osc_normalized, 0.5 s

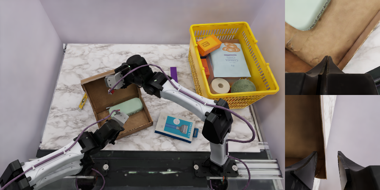R 398 126 256, 55 67 -49, 50 20 84, 37. L 166 178 55, 63 -27 -73, -53 -83 -15, 0. Camera -131 38 983, 48 0 -88, 0 -100 0

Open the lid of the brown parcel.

[-0.012, -0.006, 0.011, 0.004, 0.002, -0.002, 0.01, 0.006, 0.000, -0.002, -0.004, -0.007, 0.002, 1.00]
